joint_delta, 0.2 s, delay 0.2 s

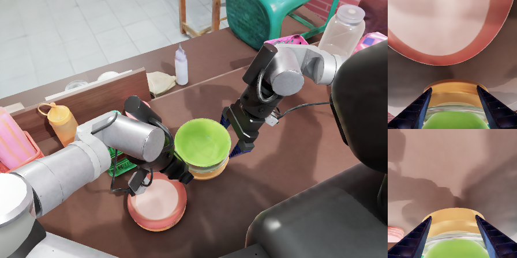R joints -65 -49 55 -99 -81 69 66, 384 -36 77, 4 35 -94, -99 13 1, 77. L joints 95 151 90 -107 99 44 -66, 376 107 77, 7 -35 -93, 97 23 -1, 77. Camera 25 242 783, 52 -26 -81, -44 -90 0

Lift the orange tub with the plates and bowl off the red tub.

R524483469498494504474499 L485543506529502507491499
